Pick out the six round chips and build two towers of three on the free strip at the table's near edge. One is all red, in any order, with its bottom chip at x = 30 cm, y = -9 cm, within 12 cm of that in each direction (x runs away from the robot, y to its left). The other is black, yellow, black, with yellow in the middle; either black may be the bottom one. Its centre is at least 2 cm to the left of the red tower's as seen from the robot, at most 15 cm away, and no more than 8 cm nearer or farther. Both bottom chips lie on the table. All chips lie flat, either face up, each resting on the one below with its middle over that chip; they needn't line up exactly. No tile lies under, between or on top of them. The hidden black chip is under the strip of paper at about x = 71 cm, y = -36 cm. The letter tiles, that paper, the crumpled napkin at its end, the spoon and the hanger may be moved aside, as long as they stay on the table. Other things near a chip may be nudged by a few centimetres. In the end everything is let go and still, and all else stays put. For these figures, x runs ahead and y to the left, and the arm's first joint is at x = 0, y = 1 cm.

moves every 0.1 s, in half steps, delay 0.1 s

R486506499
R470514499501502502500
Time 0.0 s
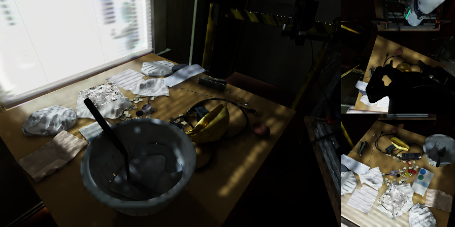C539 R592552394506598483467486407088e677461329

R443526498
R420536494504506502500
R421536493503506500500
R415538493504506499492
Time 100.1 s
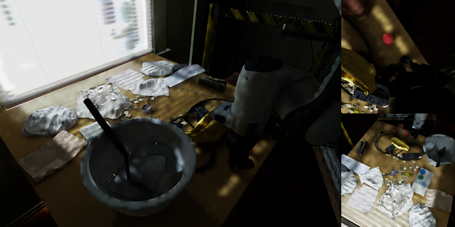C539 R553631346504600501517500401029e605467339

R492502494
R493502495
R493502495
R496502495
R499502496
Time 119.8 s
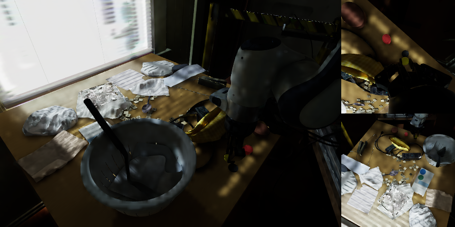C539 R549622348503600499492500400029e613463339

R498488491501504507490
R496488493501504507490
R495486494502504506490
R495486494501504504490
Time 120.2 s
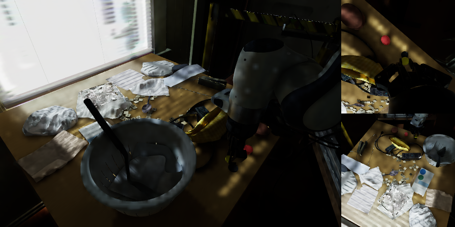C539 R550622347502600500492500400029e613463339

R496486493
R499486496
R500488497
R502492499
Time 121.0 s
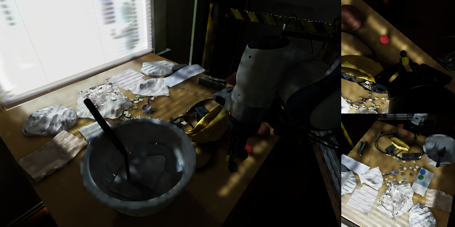C539 R550620346500600500490500401029e615462339

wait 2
R507512502
R516522500
R520532499
R520538499
R517538499
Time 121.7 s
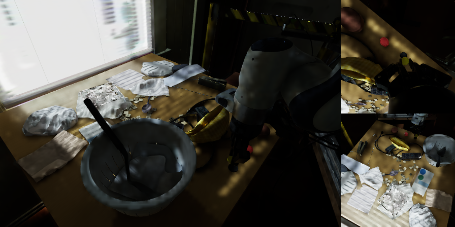C539 R552622346500600500490500401029e614462339

R510532499
R504530499
R500528500
R497526500
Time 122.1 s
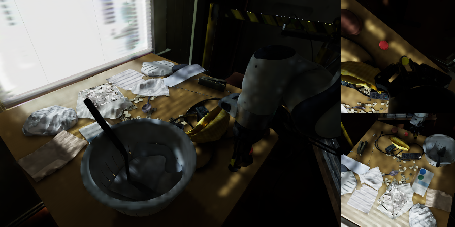C539 R554625346500600500490500401029e611464339

R497528500
R497528500
R494526500
R494522500
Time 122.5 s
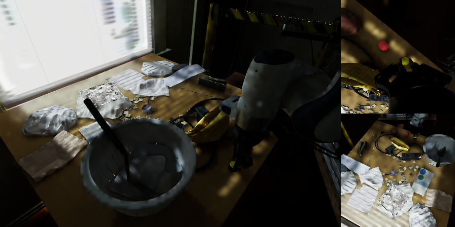C539 R555627346500600500490501400029e609465339

R493518501
R491514502
R491512502
R491512502
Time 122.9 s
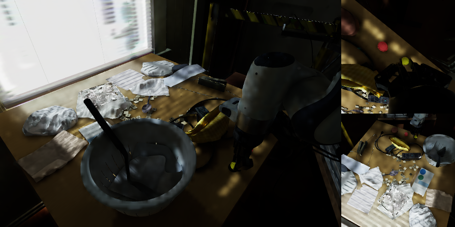C539 R555628345500600501491501400029e608465339

R491512502
R493510504
R495506504
R497502503
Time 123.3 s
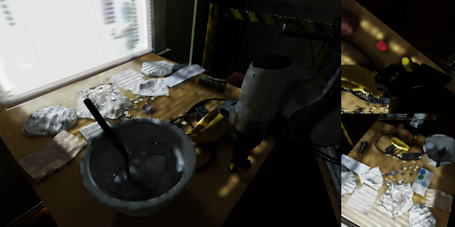C539 R554629345500600500489500401029e607466339

hold
hold
R503502500500500500514
R503502500500500500514
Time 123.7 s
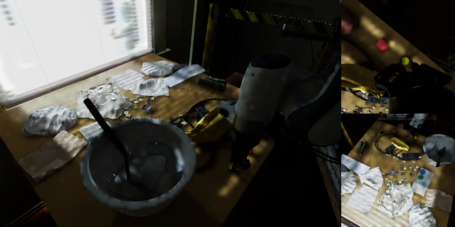C539 R553630346500600500490500401029e606466339

R503502500500500500514
R501500502500500500508
hold
R497494500
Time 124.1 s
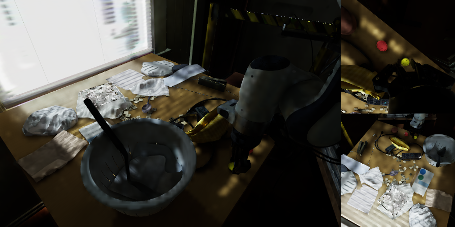C539 R554630346501600500490500401043e606467339

R499494498
R499494498
R502494499
R502494499
R502494499
R502478499
R500462500
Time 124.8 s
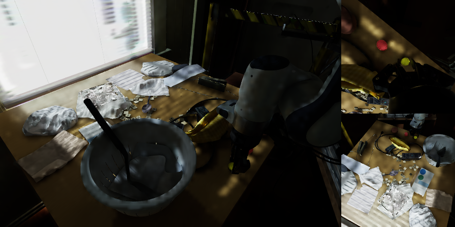C539 R553630346500600500490500401043e606467339

R501428510500502500500
R503398519499504498500
R499378545500508497500
R494370568502508499500
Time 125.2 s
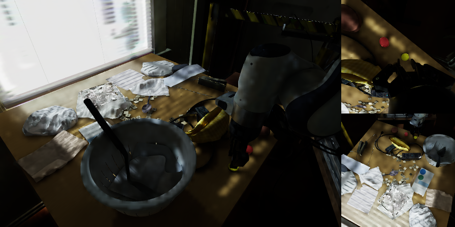C539 R551622347499600499488499401043e613463339

R490396584502510499500
R488428594502514499500
R485458597502514496500
R490482571502510493500
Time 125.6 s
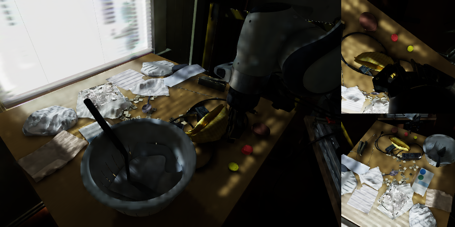C539 R548607359497600499482499402043e627458341

R485494573502510493500
R481502576502510493500
R477506590502512493500
R481512574501508492500
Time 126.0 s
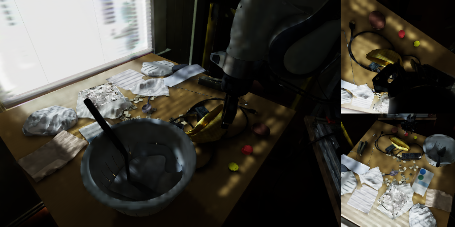C539 R545604369497600500475499403043e627458343

R479514578499508493500
R475514579499510493500
R471514590499512493500
R477514572499510493500
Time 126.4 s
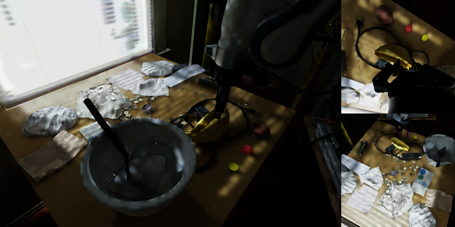C539 R542603380497600500471499404043e623460345

R475514576499510493500
R473516580499510493500
R469514591499512493500
R475514573499508493500
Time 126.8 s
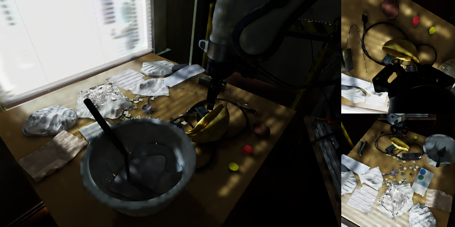C539 R538603391497600500465499406043e618462348

R475516576499510493500
R473516580498510494500
R471516590498512494500
R477514575499510493500
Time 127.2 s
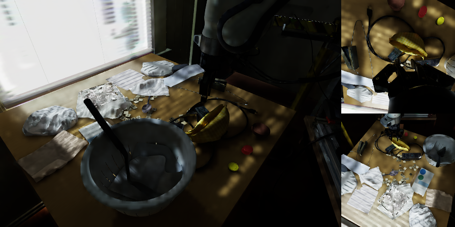C539 R534603402497600500460499408043e613465351

R476516577499510493500
R472516578499510493500
R468516590499512496500
R475516573499508496500
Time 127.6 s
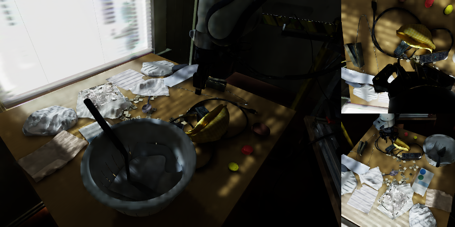C539 R531603413497600500455499411043e608468355

R475518579499510493500
R473520580499510493500
R467518591499512493500
R474518574498510494500
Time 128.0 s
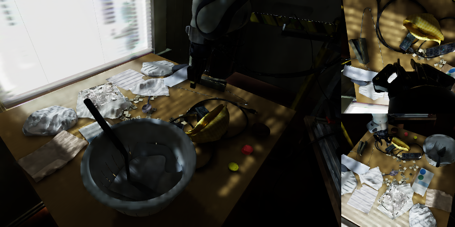C539 R527603424497600500450499413043e603472359

R473524577498512494500
R472530581498512494500
R467534591499514493500
R472532573499512493500
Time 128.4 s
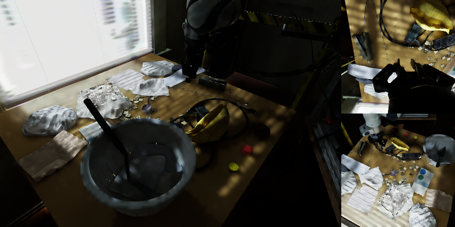C539 R524604435497600500445498416043e599478364

R472542573499510493500
R471548574500510494500
R469556584500510494500
R474548569500510494500
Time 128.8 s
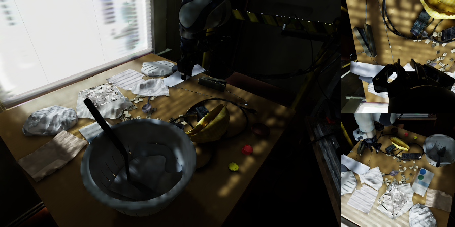C539 R520607445497600500442499419043e594485369

R475556563499510493500
R475558555498508494500
R474558550498508494500
R478556545499508496500
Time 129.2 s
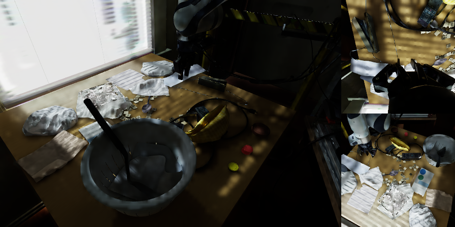C539 R518613454498600500439499421043e591494374

R480550538499508496500
R483538527499508496500
R485532520499508496500
R487528516499508496500
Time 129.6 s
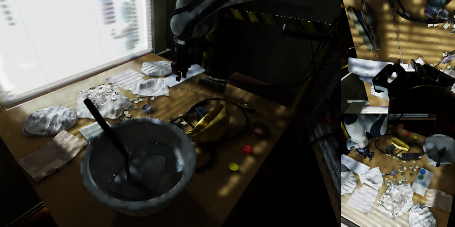C539 R516618460498600500438499422043e588501378

R489528515499508496500
R490530513498506494500
R492530515498506494500
R492530515499506496500
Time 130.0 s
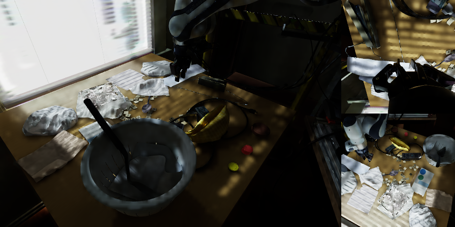C539 R515620462498600500437499422043e588504380

R492528512499508496500
R492524506499506496500
R494520502499506496500
R496518498499506496500
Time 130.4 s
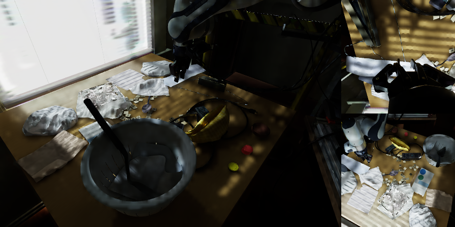C539 R514622464497600500437499423043e587507381

R497516497498506494500
R499516498498506494500
R497514500500504494500
R500510503
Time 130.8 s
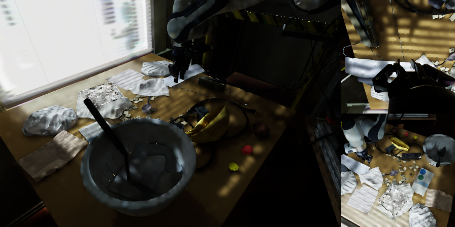C539 R514623463498600499435498424043e587508381

R503506503
R504500502
R504496502
R504496502
